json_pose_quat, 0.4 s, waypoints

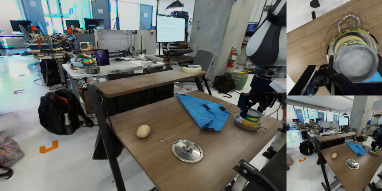R 478 -189 55, 2 -1 -100, 34 94 -1, 64. Camera 275 438 355, 77 -48 -42, -51 -86 3
{"arm": {"position": [0.478, -0.189, 0.055], "rotation": [0.010, 0.171, 0.985, -0.005], "gripper": 0.064}}

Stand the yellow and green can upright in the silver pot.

{"arm": {"position": [0.479, -0.190, 0.044], "rotation": [0.001, 0.175, 0.985, -0.002], "gripper": 0.025}}
